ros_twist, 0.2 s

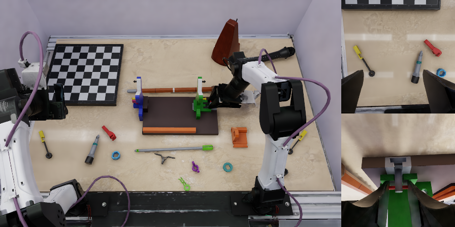R 373 -168 37, -3 29 -96, -100 2 4, 27. L 243 362 231, 64 0 -77, 0 -100 0, 86. Camera -165 -13 957, 48 1 -88, 0 -100 -1

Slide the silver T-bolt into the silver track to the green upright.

right_twist: {linear: {x: 0.004, y: -0.001, z: 0.003}, angular: {x: 0.07, y: -0.01, z: -0.08}}
right_gripper: {position: 0.015}
left_twist: {linear: {x: 0.000, y: 0.000, z: 0.000}, angular: {x: 0.00, y: 0.00, z: 0.00}}
left_gripper: {position: 0.087}
